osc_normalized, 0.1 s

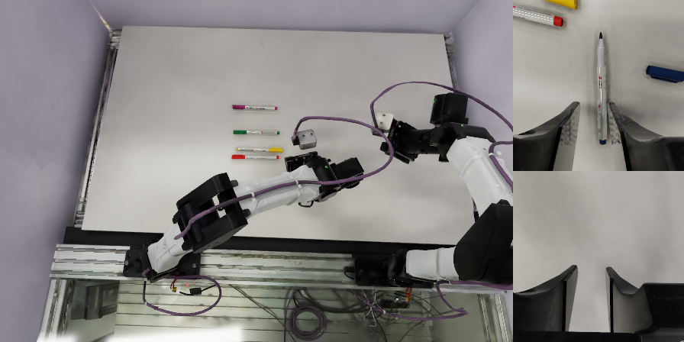R 332 -301 82, 34 43 -84, 93 -30 22, 29. L 244 -56 40, 54 17 -82, 26 -96 -3, 33. Camera 3 47 880, 29 2 -96, 4 -100 -1

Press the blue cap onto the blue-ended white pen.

[0.000, 0.000, 0.000, 0.000, 0.000, 0.000, 0.28, -0.003, 0.002, -0.026, 0.000, 0.000, 0.000, 0.27]
